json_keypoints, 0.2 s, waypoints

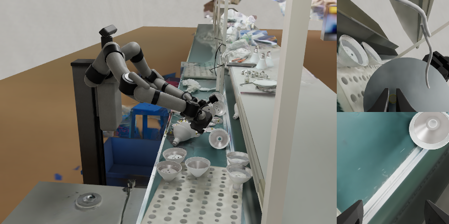R 499 -185 223, 16 63 -76, 48 62 62, 51. L 533 30 231, 44 -89 13, -55 -16 82, 6. Camera 482 -1755 879, -9 93 -34, 100 10 0
{"right": {"points": [479.8, -260.8, 313.9, 481.8, -207.4, 200.6, 516.5, -163.0, 244.7]}, "left": {"points": [480.3, 136.1, 216.0, 526.3, 27.6, 241.9, 540.7, 31.7, 220.7]}}

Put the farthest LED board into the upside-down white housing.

{"right": {"points": [472.2, -262.1, 310.4, 470.0, -200.5, 193.6, 523.3, -146.2, 273.1]}, "left": {"points": [485.3, 114.1, 212.6, 526.4, 6.5, 247.7, 538.2, 7.7, 231.6]}}
